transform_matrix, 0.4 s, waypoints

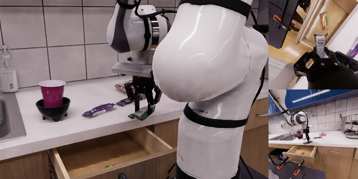R 413 -97 239, -2 -1 -100, 83 55 -2, 46. Camera -309 310 568, 85 -44 -29, -46 -89 0
matrix: -0.550 0.835 -0.021 0.413 0.835 0.550 -0.010 -0.097 0.003 -0.023 -1.000 0.239; gripper: 0.046

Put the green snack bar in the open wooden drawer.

matrix: -0.670 0.742 -0.003 0.383 0.742 0.670 -0.002 -0.058 0.000 -0.003 -1.000 0.198; gripper: 0.006
